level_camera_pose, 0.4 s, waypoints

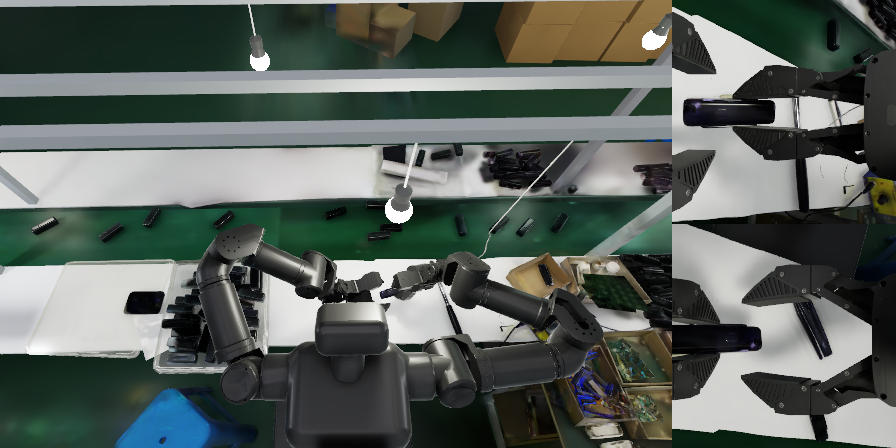R 214 1183 463, -35 93 7, -25 -17 95, 28. L 166 1189 452, 64 72 28, 23 16 -96, 72. Camera 1341, 0 85 52, 100 0 0
R553796366465593507475483595028 L541797363564572528523516404072

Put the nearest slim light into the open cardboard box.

R574796371469595508505493600014 L541797363564572528524516404072
